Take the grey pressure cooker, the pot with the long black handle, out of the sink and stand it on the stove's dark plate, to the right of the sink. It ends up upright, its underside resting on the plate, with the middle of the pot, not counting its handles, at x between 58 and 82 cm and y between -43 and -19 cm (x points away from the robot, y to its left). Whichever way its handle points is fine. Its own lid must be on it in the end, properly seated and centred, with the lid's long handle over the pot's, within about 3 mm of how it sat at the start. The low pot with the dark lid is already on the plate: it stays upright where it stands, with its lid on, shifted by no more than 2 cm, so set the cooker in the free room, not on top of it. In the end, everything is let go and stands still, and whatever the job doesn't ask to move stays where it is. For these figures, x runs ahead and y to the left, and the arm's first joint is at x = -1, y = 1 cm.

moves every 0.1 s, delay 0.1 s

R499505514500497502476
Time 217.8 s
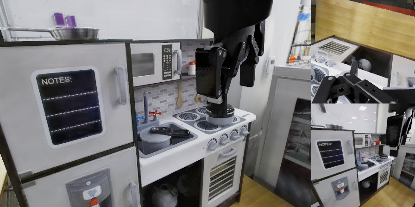C518 R531524319518596522430529435088e609430230

R497510528499493504476
R497512534499492504480
R498516542499490504490
R498518546499489504500
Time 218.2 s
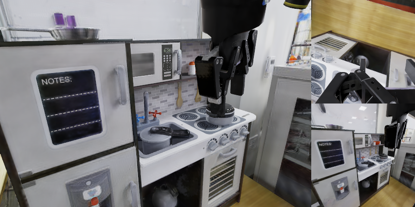C518 R530526324514597522431526432065e607429233

R497519549499487505500
R498515538499490503500
R497516538499490503500
R495515541500489504500
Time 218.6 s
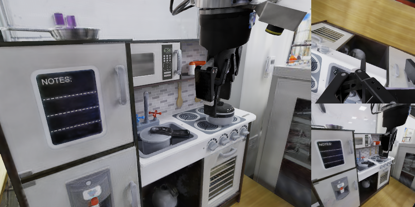C518 R530532336507597521437521426064e602425240

R494516547500487505500
R496512540500490503500
R496514542499490503500
R494515544500489503500
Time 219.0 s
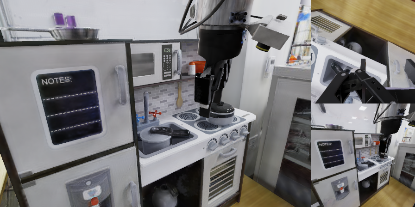C518 R529537345500598521443517420064e598423249

R493518549500488504500
R494515540500490504500
R493517541499490504500
R491518542499490505500
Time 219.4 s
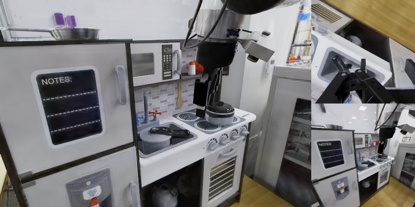C518 R529541356495598520450515415064e593422259

R490519546499489506500
R490516537499491505500
R490518539499490505500
R488519541499489505500
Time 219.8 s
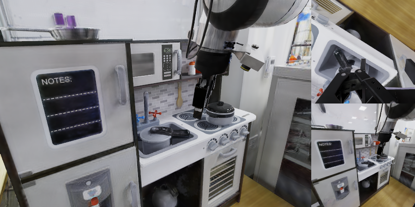C518 R528547366489598518457512411064e587422270

R488521546499488506500
R490517539500491504500
R491519541501491504500
R490521542501490505500
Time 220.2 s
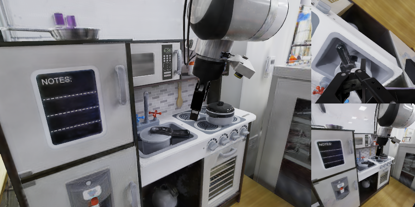C518 R527553376483597514464508407064e581424280

R490523547501489506500
R494518540501491504500
R494520543501491504500
R492520540500491504500
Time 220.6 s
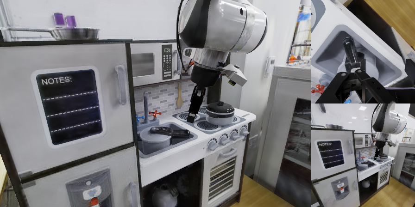C518 R526559385478597512472506404064e575428289

R491519539500491505500
R492517535499492505500
R493511525499494504500
R492508521499494504500
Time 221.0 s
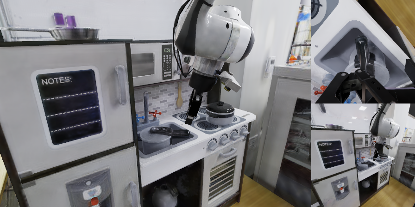C518 R526565395474596511478505403064e572433298

R492506518499494504500
R492505517499494504500
R493504516499495504500
R494504515499496503500
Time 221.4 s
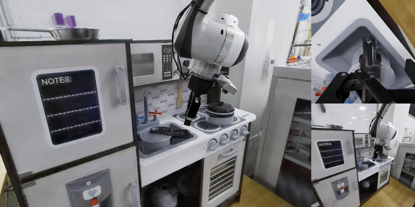C518 R525568399472596509482504402064e571436303

R494503513499496503500
R494503512500496503500
R494503512500496504500
R495501510500497503500
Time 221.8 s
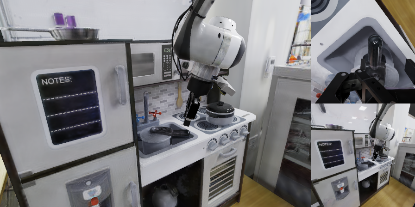C518 R524569402471595509484504401064e570438306

R495500508499497503500
R495498506499498503500
R495497505499498503500
R496496504500498502500
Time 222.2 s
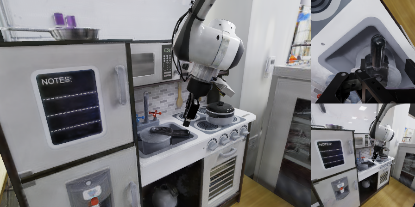C518 R524570403470595508485504401064e570439308

R496496503500498502500
R497497503
R498499502
hold
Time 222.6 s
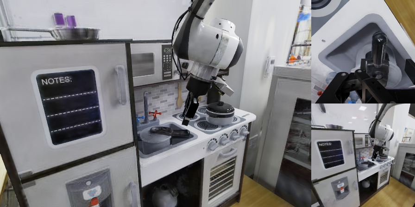C518 R523570404469595508486504401064e570439308

hold
hold
hold
hold
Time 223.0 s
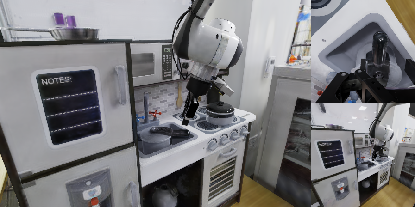C518 R523570404468595507487503401064e570440309

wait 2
R496510501500499501491
R492520503500498502491
R493520504500498501493
R493524506501499501488
R494523507501500500487
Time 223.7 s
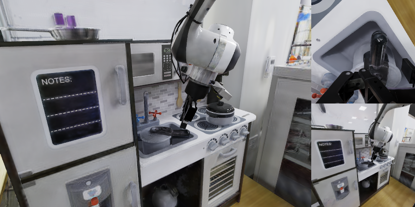C518 R521574403467594505489502401053e570442311

R493522507502500500491
R495516507
R496514507
R497512507503501499500
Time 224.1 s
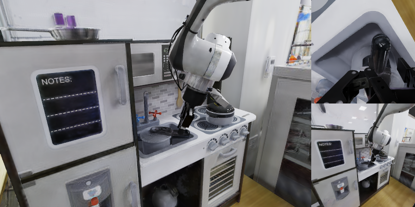C518 R519580404466594504489500401042e568445314

R497511507503501500500
R497511507
R498508506
R499508506
